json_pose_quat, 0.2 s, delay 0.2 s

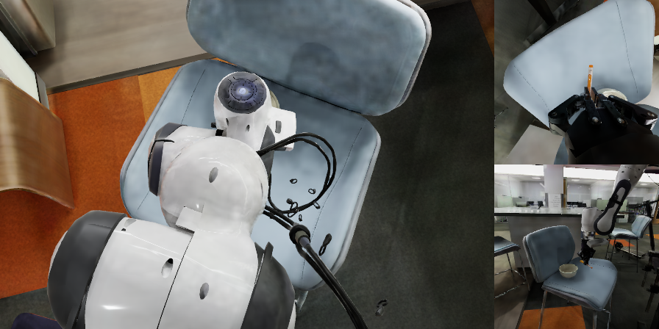R 579 -11 118, 0 0 -100, 58 81 0, 9. Camera 262 -98 1271, 26 6 -96, 26 -97 0
{"arm": {"position": [0.579, -0.011, 0.118], "rotation": [0.002, -0.306, -0.952, 0.001], "gripper": 0.009}}

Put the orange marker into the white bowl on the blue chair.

{"arm": {"position": [0.621, -0.009, 0.125], "rotation": [-0.056, -0.310, -0.949, 0.018], "gripper": 0.000}}
